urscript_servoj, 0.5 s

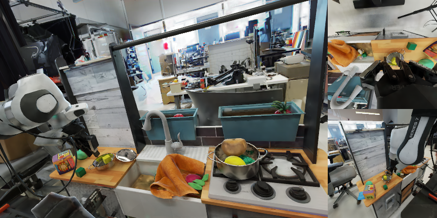R joints 30 42 -14 -126 -2 178 22, 562 137 223, 23 -7 -97, 0 100 -7, 41. Camera 188 -407 537, 85 42 -31, 38 -90 -20
servoj([0.5212, 0.7305, -0.2421, -2.1937, -0.0330, 3.1028, 0.3836])
rq_move(139)

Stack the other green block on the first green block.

servoj([0.3818, 0.7514, -0.2370, -2.1010, -0.1056, 2.9985, 0.2235])
rq_move(138)
